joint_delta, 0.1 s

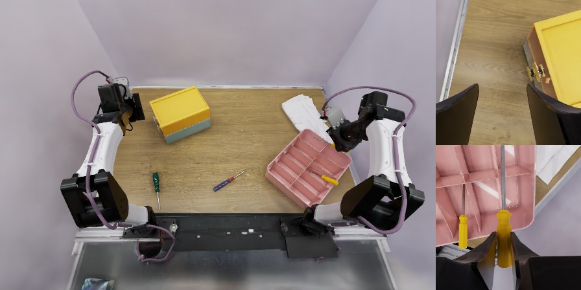R joints -23 82 78 -69 -8 -62, 263 -421 189, 33 2 -95, 62 -76 19, 17. L joints 11 83 69 -21 0 0, 414 385 208, 80 15 -59, 18 -98 0, 60. Camera -111 44 854, 50 -1 -87, -1 -100 0

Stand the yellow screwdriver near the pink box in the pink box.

R434510532452503400483 L500500500500500500499
